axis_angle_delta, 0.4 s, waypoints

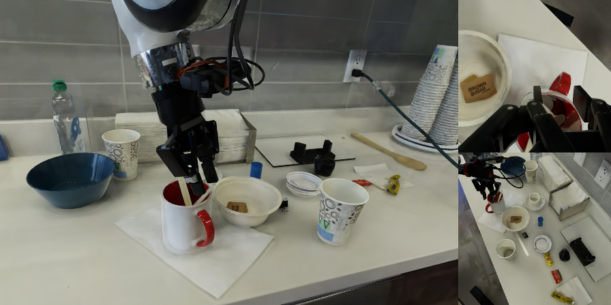R 550 247 148, -35 -16 -92, -41 91 -1, 39. Camera 219 495 407, 67 -60 -44, -64 -76 7

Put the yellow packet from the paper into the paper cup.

position: -1.2 -2.6 2.0; rotation: 0.06 -0.36 -0.93 5.0; gripper: 5.3
